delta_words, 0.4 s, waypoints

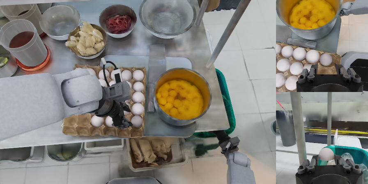R 379 1163 379, -29 26 92, 95 0 30, 42. L -27 735 220, 35 93 6, 17 0 -98, 48. Camera 865, 0 92 39, 100 0 0

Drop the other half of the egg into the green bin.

R right 6 up 23 tipaway 0 open 16 L right 15 down 41 away 3 tipaway 0 close 1
